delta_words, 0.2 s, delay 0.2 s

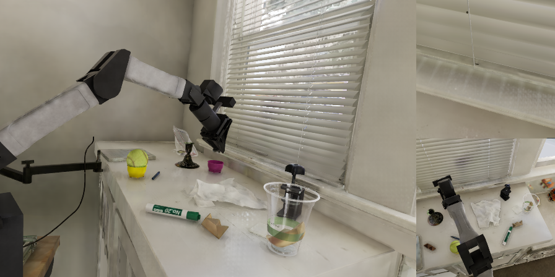R 56 161 914, 57 61 55, 70 -1 -72, 21. Camera 248, 1 14 99, 99 -10 0

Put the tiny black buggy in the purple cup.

R left 2 down 8 away 15 tipaway 1 cw 1 tipright 1 close 5
